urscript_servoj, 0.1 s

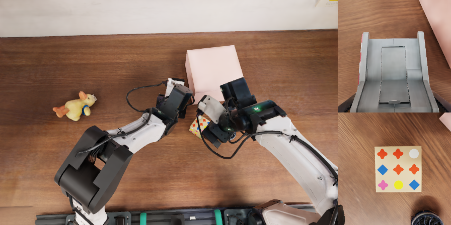R joints 19 85 58 -46 -11 -31, 284 -121 112, 23 28 -93, 77 -63 0, 88. L joints -38 113 64 -2 -18 -19, 407 -1 46, 66 -12 -74, -20 -98 -2, 53. Camera 68 27 788, 37 -1 -93, -4 -100 0
servoj([0.3240, 1.4803, 1.0157, -0.8047, -0.1908, -0.5416]) # right
rq_move(13) # right
servoj([-0.6678, 1.9770, 1.1190, -0.0316, -0.3164, -0.3270]) # left
rq_move(110) # left

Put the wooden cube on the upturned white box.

servoj([0.3387, 1.5247, 0.9854, -0.7228, -0.1878, -0.5286]) # right
rq_move(12) # right
servoj([-0.6564, 1.8778, 1.2023, -0.1837, -0.3218, -0.3306]) # left
rq_move(221) # left
